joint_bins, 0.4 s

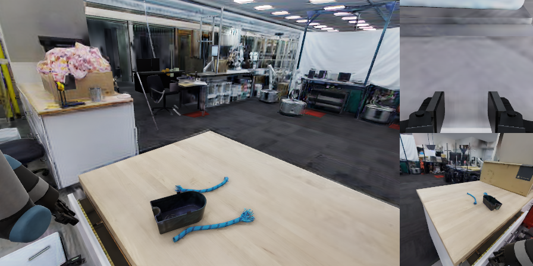R joints -143 -76 158 -193 -104 -147, 224 264 -50, 43 2 -90, -4 100 0, 34. Camera 192 -407 512, 63 67 -39, 74 -67 5

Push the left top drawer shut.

121 130 123 129 131 121 102
